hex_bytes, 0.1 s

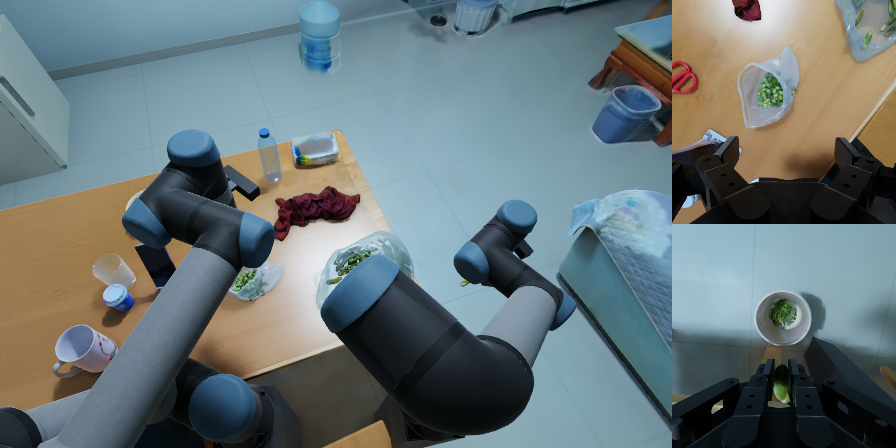R 372 922 435, 0 100 0, 41 0 -91, 14. L -240 728 431, -2 100 -2, 77 0 -64, 85. Camera 1027, 0 84 55, 100 0 0

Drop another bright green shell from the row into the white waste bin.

7927D4801800800800C42800800800800800800005
